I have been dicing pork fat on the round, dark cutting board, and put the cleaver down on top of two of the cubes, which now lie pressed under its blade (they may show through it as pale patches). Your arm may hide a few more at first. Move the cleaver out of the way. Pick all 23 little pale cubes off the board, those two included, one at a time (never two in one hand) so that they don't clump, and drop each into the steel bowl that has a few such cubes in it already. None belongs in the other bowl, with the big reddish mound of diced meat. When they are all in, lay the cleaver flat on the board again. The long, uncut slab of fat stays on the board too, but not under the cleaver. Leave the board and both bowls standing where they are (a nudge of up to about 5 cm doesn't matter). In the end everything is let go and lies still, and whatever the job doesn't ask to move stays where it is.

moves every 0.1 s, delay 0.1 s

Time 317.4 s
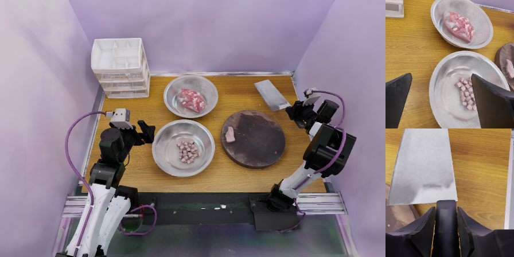C561 R627713405476537590597505524030 L456678356527524593594474479086

R472489458504483500490
R470493457503484501490
R469494457503484502490
R468495458503484502490
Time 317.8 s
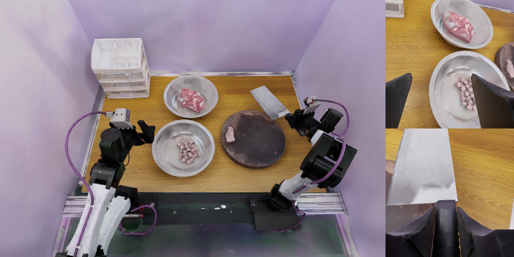C561 R623712393468536588594503533030 L456678356527524593594474479086

R468497457504484503490
R467501457503485503490
R467505456503485504490
R467510458502487505490
